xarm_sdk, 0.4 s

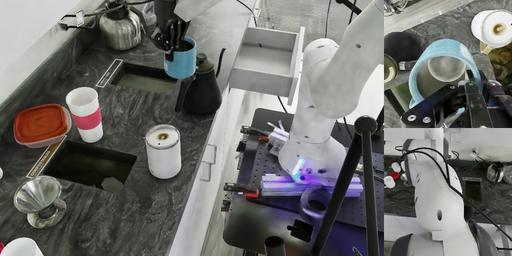R 392 86 318, 1 1 -100, 36 93 1, 9. Camera 121 816 830, 20 -68 -70, -96 -28 0
arm.set_servo_cartesian([391.9, 85.6, 318.0, 179.3, 0.3, 158.8])
arm.set_gripper_position(91)

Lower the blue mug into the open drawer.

arm.set_servo_cartesian([368.8, 0.4, 318.0, 180.1, -0.2, 156.6])
arm.set_gripper_position(0)
